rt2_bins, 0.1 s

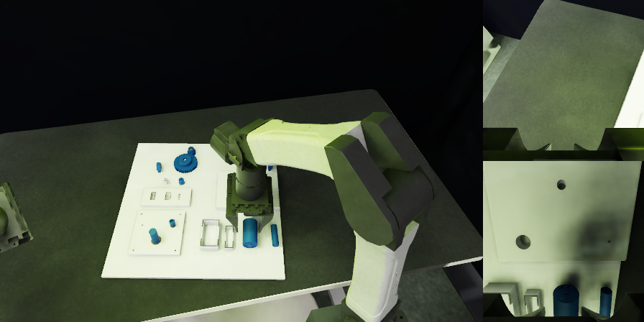R 250 -89 37, 7 0 -100, -20 -98 -1, 46. L 236 330 157, 61 20 -76, 31 -95 0, 29. Camera -115 1 703, 64 -13 -76, -19 -98 0

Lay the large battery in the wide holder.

0 128 128 128 128 128 128 96 128 128 128 128 128 128 151
